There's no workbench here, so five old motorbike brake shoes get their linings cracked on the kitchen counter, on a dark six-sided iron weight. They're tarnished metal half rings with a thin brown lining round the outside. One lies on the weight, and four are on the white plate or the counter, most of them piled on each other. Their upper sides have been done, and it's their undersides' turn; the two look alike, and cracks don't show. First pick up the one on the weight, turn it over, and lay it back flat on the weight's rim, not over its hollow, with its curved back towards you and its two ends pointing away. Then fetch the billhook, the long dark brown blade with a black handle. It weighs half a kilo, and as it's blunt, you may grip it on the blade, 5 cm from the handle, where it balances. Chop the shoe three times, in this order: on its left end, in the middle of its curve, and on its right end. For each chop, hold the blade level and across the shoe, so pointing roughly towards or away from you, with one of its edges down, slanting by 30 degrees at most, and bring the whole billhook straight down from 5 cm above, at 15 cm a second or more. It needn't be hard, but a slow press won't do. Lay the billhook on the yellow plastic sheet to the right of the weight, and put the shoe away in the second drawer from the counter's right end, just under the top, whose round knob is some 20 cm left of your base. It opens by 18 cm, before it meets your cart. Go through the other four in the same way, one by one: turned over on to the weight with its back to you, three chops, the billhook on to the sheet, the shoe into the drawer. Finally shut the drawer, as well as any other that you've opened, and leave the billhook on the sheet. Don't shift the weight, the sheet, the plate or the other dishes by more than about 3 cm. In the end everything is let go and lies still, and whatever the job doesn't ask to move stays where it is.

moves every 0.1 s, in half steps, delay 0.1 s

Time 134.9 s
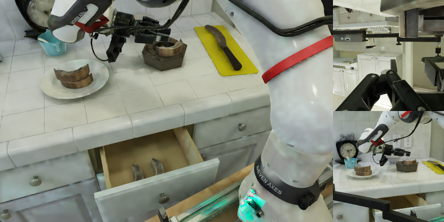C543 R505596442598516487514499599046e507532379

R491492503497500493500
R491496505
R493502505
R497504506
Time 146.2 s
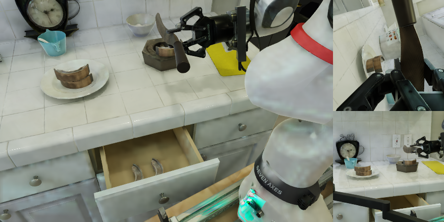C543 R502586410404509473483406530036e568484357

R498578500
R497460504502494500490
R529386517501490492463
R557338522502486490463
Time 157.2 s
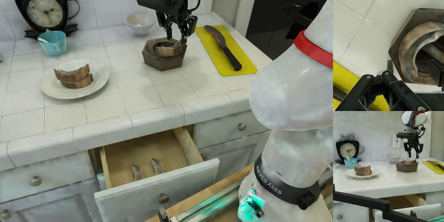C543 R511604446508599511419500559055e555481347

hold
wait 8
R500530500494498499500
R502558502489494496500
R499558504491494496500
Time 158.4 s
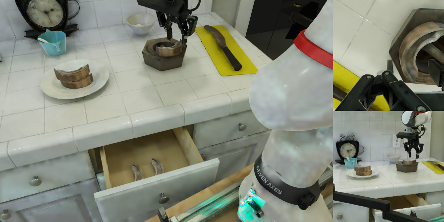C543 R511605445508599510419500559055e555481347

R499548508492496497500
R498530514
R497516518
R497508520500496500460
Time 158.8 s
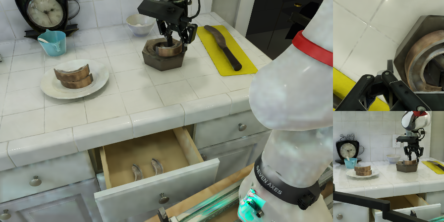C543 R512610444509599507419503558055e554482350

R495508519500496500460
R495508517500496500460
R498508514498498500460
R499506508498498500467
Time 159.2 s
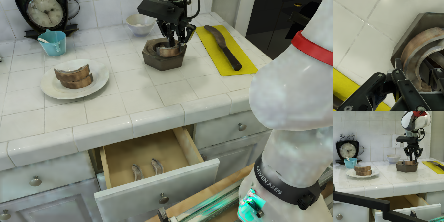C543 R511610445509599507418503557031e554483352

R500506502498500500472
R500506498498500500472
R501506496498500498472
R501506496
R501506496
R501506496
R501506496
R499474492
R500444490496498497490
R488430451496476489490
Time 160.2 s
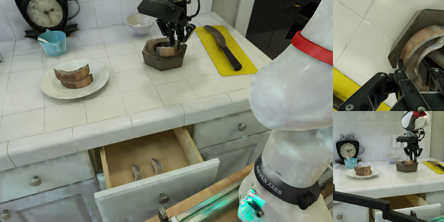C543 R511610447509599507417503556028e554483352

R477420413493456481490
R473436365492442476490
R478454336495436473490
R498482319495438471490
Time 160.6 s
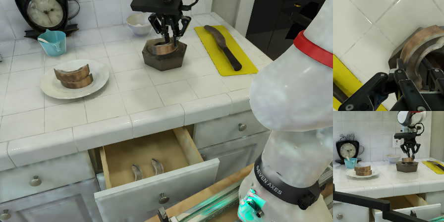C543 R506603438515599505408512537028e554481346

R517500314497440473490
R530516316498446475490
R540522322500450478490
R544528329502454478490
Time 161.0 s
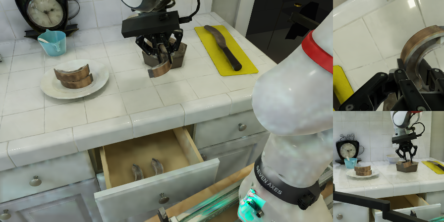C543 R503606412525596507403525506028e555479332

R543532335502458480490
R545536339503460484490
R542540343502464486490
R541544347502466490490
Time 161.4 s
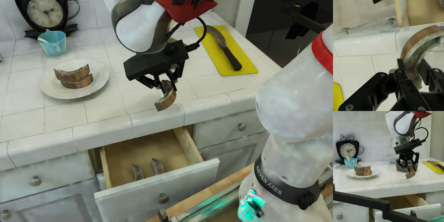C543 R505613388534593512408536484028e558479321

R539546348502466490490
R532530398503478496490
R526512446506488501490
R519498485505500505490
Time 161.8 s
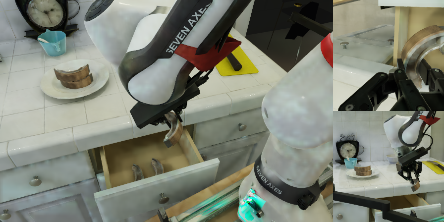C543 R509621367538591516415542467028e561480314

R514492498505504505490
R512492500505506505490
R512492500505504505490
R512492500505504505490
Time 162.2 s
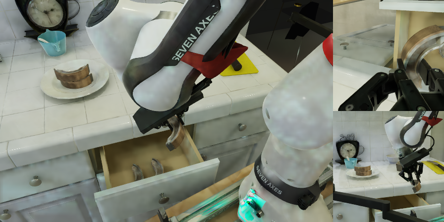C543 R509621366538591517415542467028e562480312

R508494501504502503490
R504496499
hold
hold
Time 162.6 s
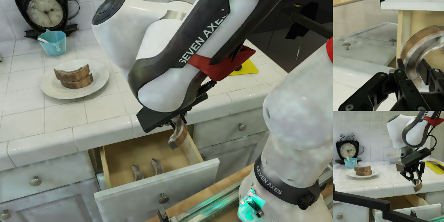C543 R511620366537591518414541469028e565481309

hold
hold
hold
R498542498
R498584498
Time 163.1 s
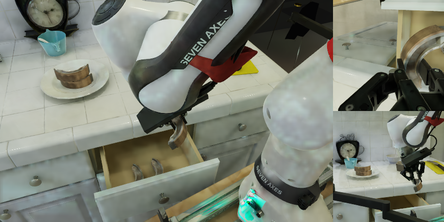C543 R511620366536591519414541469028e564481310

R500620498
R502644498
R495656491492504499490
R489662484488506500490
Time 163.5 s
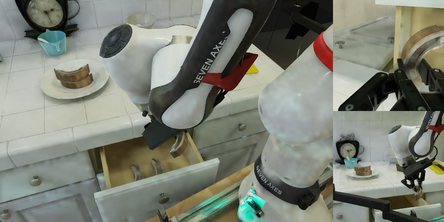C543 R513633368536590525416543468028e554480322

R478662478485508503490
R471664481485510503490
R474638487487512502490
R477610492490510500490
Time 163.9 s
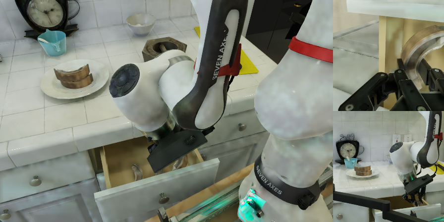C543 R513652367536591522415541466028e540487353

R482578497496506499490
R485554505
R490534510
R494522513
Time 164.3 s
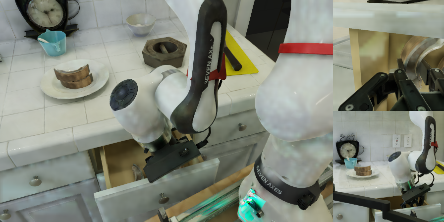C543 R511663364536592516414539467028e533496368

R496514513
R498512514
R498512514
R498510510
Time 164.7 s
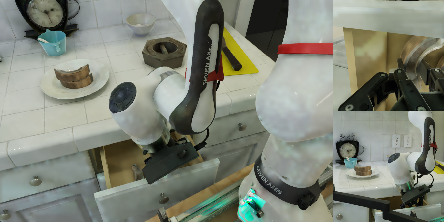C543 R511664365536592517414539467028e532497369

R499510506
R500506502
hold
hold
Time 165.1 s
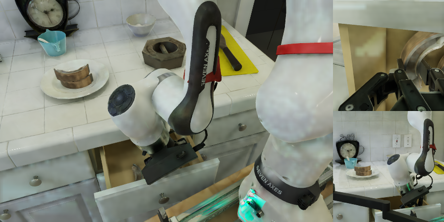C543 R511666366536591518414540468028e531499370

hold
hold
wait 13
R502496500500500500514
R502498498500500500512
